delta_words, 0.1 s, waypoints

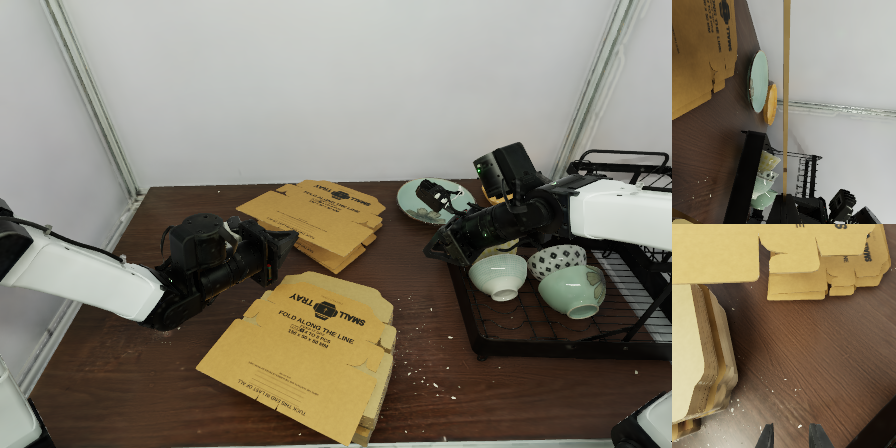R 159 494 515, -55 73 40, 65 8 76, 22. L -89 483 540, 67 16 72, 8 -99 15, 1. Camera 654, -1 65 76, 100 2 0

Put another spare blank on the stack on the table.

R right 1 down 2 near 1 ccw 1 open 1 L away 80 tipnear 1 cw 5 tipleft 2 close 1
